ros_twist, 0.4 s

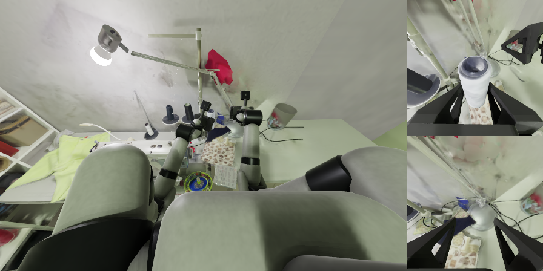R 630 -141 311, 88 -3 -48, -4 -100 -1, 75. L 587 25 288, 78 -51 -37, -55 -84 1, 45. Base. Camera 64 62 695, 70 0 -72, 0 -100 0

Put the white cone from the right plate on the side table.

right_twist: {linear: {x: -0.012, y: -0.090, z: -0.004}, angular: {x: -0.01, y: -0.01, z: -0.09}}
right_gripper: {position: 0.075}
left_twist: {linear: {x: -0.029, y: -0.107, z: -0.051}, angular: {x: 0.02, y: 0.00, z: -0.14}}
left_gripper: {position: 0.000}
cmd_vel: {linear: {x: 0.000, y: 0.000}, angular: {z: 0.000}}
